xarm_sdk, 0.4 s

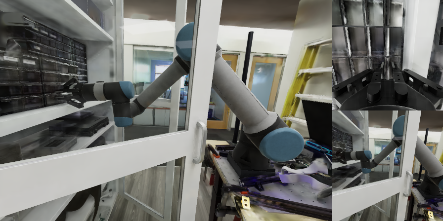R 851 44 48, 99 8 -13, -13 -1 -99, 16. Camera 381 585 121, 4 -98 -20, -100 -5 6
arm.set_servo_cartesian([850.6, 44.2, 48.0, -97.2, 0.2, -85.6])
arm.set_gripper_position(158)

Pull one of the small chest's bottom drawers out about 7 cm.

arm.set_servo_cartesian([853.0, 44.2, 48.2, -97.3, 0.2, -85.6])
arm.set_gripper_position(0)
